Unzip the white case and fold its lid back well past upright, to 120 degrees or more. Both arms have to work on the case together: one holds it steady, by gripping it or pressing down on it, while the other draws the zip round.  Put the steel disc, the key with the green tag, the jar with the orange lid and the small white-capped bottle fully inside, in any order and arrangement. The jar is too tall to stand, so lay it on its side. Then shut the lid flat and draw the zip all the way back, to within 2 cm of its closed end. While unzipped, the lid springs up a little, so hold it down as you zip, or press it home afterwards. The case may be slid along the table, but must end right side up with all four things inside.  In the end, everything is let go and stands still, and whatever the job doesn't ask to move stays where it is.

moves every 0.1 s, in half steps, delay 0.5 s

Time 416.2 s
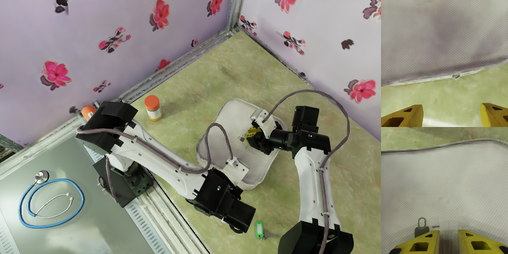C566 R544686328436565541558505581038 L526684287534585541578499437059

R495466522509498502500 L434490560409488505500
R508438499502502501500 L446508539408496481500
R520418472490508503500 L456516529412500463500
R532442415469528501500 L473514527423504439500
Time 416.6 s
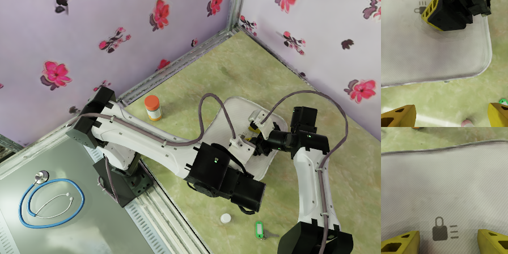C566 R543685328435564541557504582049 L527663298535589530585483450059

R545460370454548500500 L500498533436504416500
R551480336446564498500 L512496543458508398500
R556488345449572493500 L519494553478510386500
R557508357452578490500 L521514557498516386500
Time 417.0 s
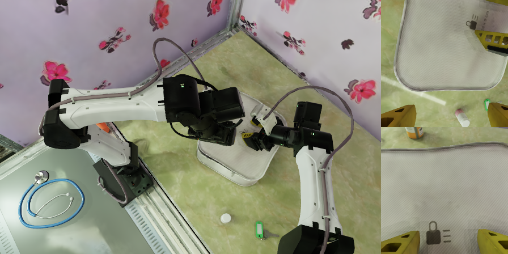C566 R544678330436562545557500582049 L513662316536593502592465480059

R561524362452582490500 L522528563516520390500
R562530360453586488500 L526516548526524409500
R564526362456588488500 L525498536531526425500
R564522362460590486500 L529468518532526444500
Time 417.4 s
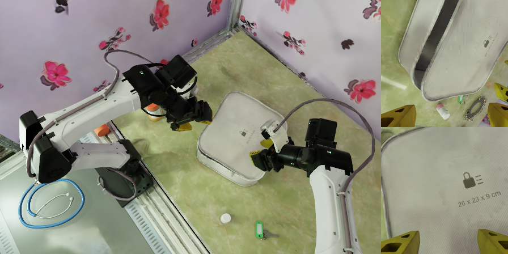C566 R550674305447574541575520563049 L505668328566574488575434508059

R563522359463592486500 L523458506529524457500
R562524355464594484500 L517464495520520468500
R560526354464594484500 L510476490514516476500
R557526354466594485500 L507482488509514479500
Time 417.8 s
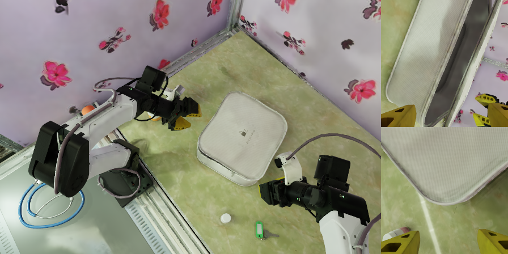C566 R557679280466587536593527523049 L504680337588547491548413512059

R554528349466596485500 L506486487506514482500
R547528354466592485500 L507486488505512484500
R542526360467588487500 L506488489503510487500
R533520391473568489500 L503492490501508493500
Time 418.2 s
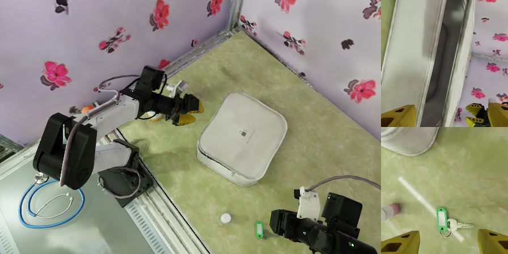C566 R566682258487594532595521476049 L506677339592538491539408501059

R522516415478552493500 L502494494498506496500
R509508446484530495500 L500496497
R504504463487518497500
R501502473488510498500
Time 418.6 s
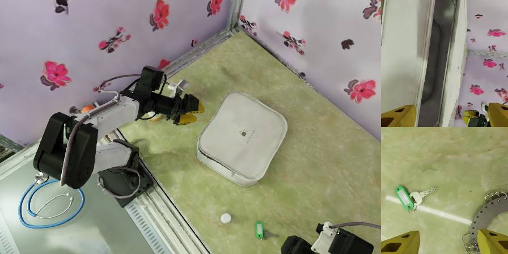C566 R573686237506597522575510435049 L507676339594533489533406497059

R501504476488508498500
R500504477488506498500
R500504477488506498500
R498502480490504500500
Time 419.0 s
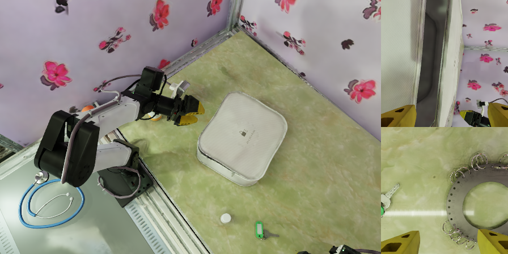C566 R576687230512598516562505422049 L507675338594531486531405496059

R498502486493502499500
R499502492
hold
hold
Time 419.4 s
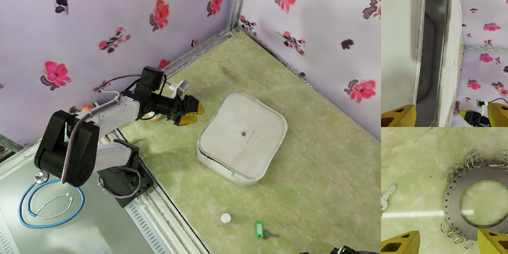C566 R576687228513598513560503420049 L507675338594531486531405496059

hold
hold
R502502504502508501500 L511502506
R505504507502518501500 L521504509
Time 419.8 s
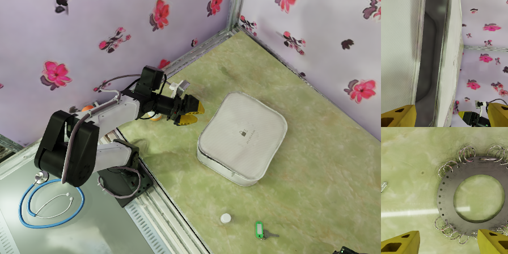C566 R576688226513599510559500419049 L507675338594531486531405497059

R514512514502542501500 L541506512502496501500
R524520521500564500500 L559506519504494501500
R530548526501570498500 L569504516506492499500
R538566533504568495500 L569504516504490498500
R534576535509546492500 L556500516504488498500
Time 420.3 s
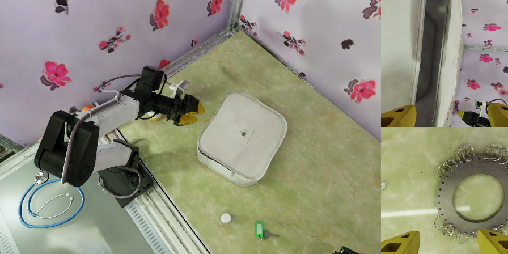C566 R576688226513599510557500418049 L507675338594531485531405498059

R528580530509526492500 L543498516504486498500
R523566529510512490500 L528496517505488497500
R525552530510506490500 L518496516505490497500
R525534530510504490500 L516490512504490498500
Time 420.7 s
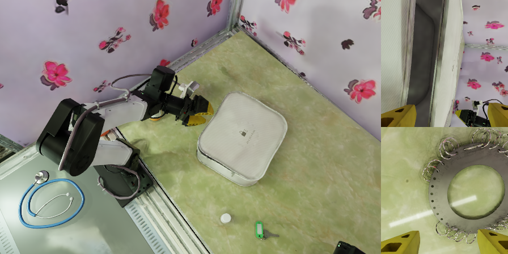C566 R578694226512599501529497404049 L517676337593532483532405497059

R522524527509502492500 L518482509504492498500
R517514521508500493500 L532454502504494498500
R512512517504500495500 L543424501505494497500
R510510513 L556388488504494495500
